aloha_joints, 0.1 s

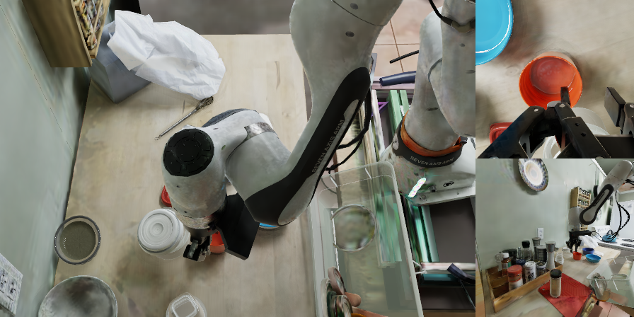R joints 5 9 21 -138 -9 143 52, 436 207 81, -2 -5 -100, 34 94 -6, 41. Camera 375 600 1012, 1 -53 -85, -100 -1 0
[0.089, 0.149, 0.361, -2.410, -0.160, 2.502, 0.909, 0.46]

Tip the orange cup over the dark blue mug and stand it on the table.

[0.111, 0.259, 0.321, -2.409, -0.269, 2.593, 0.994, 0.46]
